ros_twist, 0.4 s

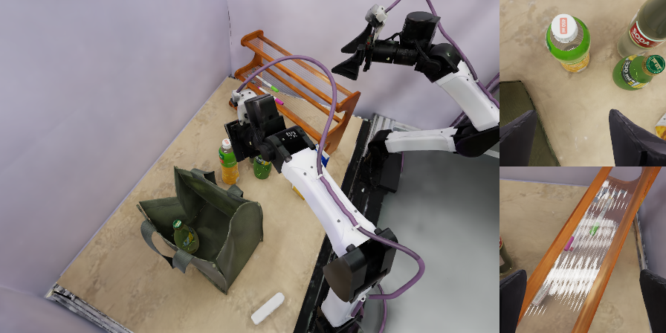R 244 -328 398, 99 -2 -17, 0 -99 11, 90. L 391 28 296, 64 -43 -64, -57 -82 -1, 58. Camera 177 438 874, 25 -50 -83, -90 -44 0

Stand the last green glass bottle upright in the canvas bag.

right_twist: {linear: {x: 0.000, y: 0.000, z: 0.000}, angular: {x: 0.00, y: 0.00, z: 0.00}}
right_gripper: {position: 0.090}
left_twist: {linear: {x: -0.033, y: -0.088, z: -0.067}, angular: {x: 0.00, y: -0.01, z: -0.17}}
left_gripper: {position: 0.058}
